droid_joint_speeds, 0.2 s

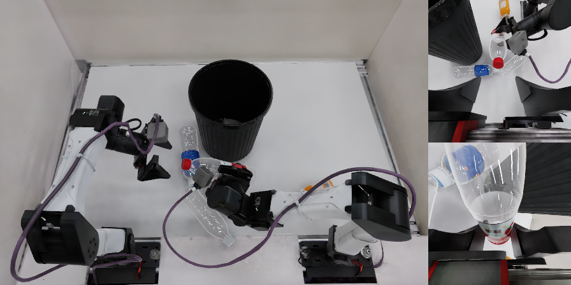R joints 77 90 46 1 52 -20, 214 -10 105, 86 25 -44, 51 -42 76, 53. L joints -3 75 69 -79 59 79, 207 168 212, 0 -86 -50, -100 -4 7, 89. Camera -160 38 944, 50 1 -87, 0 -100 -1

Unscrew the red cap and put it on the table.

[0.00, 0.00, 0.00, 0.00, 0.00, 0.00, 0.86, -0.20, -0.15, -0.23, 0.41, -0.02, 0.17, 0.00]
